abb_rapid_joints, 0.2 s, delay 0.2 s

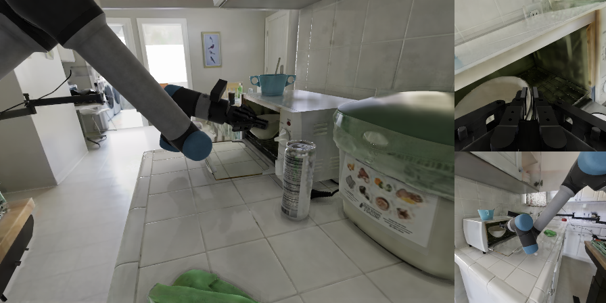R joints -173 -37 92 -212 -130 33, 776 68 134, 78 -56 -29, -63 -72 -29, 6. Camera 411 -460 305, 40 84 -37, 90 -44 -4
MoveAbsJ [-173.1,-37.2,91.6,-212.1,-130.3,32.7], vmax, fine, tool0;
g_MoveTo 6.5;

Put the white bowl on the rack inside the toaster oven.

MoveAbsJ [-173.8,-35.7,88.4,-210.5,-129.8,32.5], vmax, fine, tool0;
g_MoveTo 0.0;
